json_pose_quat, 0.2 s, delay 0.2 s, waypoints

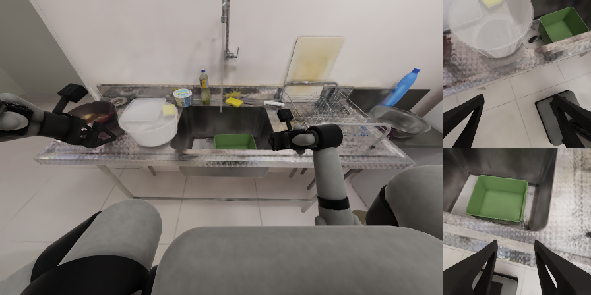R 518 -166 110, 69 15 -71, 21 -98 0, 49. L 408 419 240, 60 -23 -76, -35 -94 0, 89. Base. Camera 67 57 533, 70 0 -72, 0 -100 0
{"right": {"position": [0.518, -0.166, 0.110], "rotation": [0.040, -0.918, -0.098, -0.382], "gripper": 0.049}, "left": {"position": [0.408, 0.419, 0.240], "rotation": [0.063, 0.924, -0.166, 0.338], "gripper": 0.089}, "base": [0.000, 0.000, 0.000]}

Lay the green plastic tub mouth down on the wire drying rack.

{"right": {"position": [0.518, -0.166, 0.111], "rotation": [0.036, -0.918, -0.097, -0.384], "gripper": 0.050}, "left": {"position": [0.409, 0.418, 0.240], "rotation": [0.061, 0.923, -0.165, 0.343]}, "base": [0.019, 0.004, -0.001]}
